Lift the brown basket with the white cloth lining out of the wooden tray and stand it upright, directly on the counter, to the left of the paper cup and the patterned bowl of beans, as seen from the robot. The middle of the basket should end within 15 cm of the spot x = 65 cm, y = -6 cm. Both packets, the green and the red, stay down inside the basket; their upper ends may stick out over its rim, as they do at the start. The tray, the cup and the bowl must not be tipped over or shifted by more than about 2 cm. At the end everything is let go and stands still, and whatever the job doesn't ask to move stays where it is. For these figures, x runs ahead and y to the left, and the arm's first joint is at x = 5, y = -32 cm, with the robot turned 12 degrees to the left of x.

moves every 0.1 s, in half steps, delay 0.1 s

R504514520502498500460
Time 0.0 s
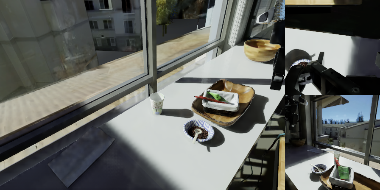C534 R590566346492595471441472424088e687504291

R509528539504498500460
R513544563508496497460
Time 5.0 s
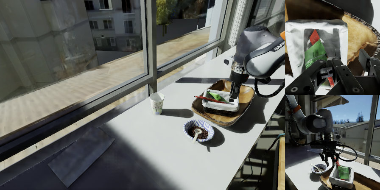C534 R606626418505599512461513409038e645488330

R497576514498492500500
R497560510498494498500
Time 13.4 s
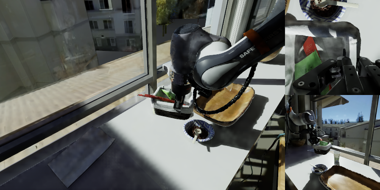C534 R531613383503599515465515407011e624491328

R406524454492504497490
R404530452492504497490
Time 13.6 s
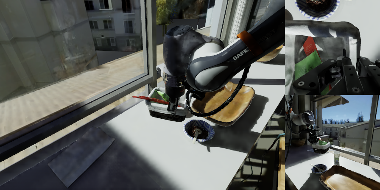C534 R525613380503599515465515407011e620492328

R408532454492504497490
R410546454492504497490
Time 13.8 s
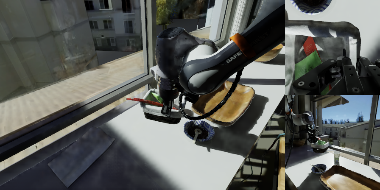C534 R519614377503599515465515407011e616493329

R410558456492504497490
R416564457492502497490
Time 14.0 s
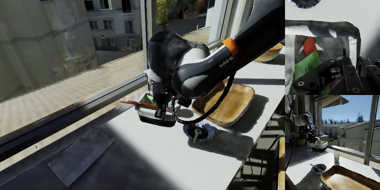C534 R514615374503599515465515407011e612495329

R424578462492502497490
R431590466492504497490
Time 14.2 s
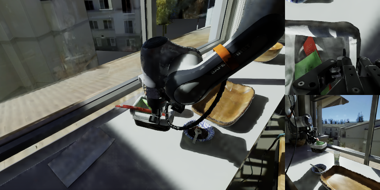C534 R508619371503599515465515407011e607498330

R439592471492504499490
R446602477494504499490
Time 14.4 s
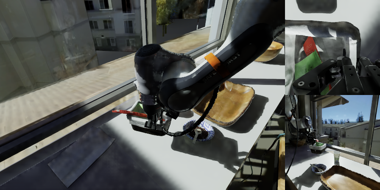C534 R505623369504599514465515407011e603500331

R452604482494502501490
R463584487494502501490
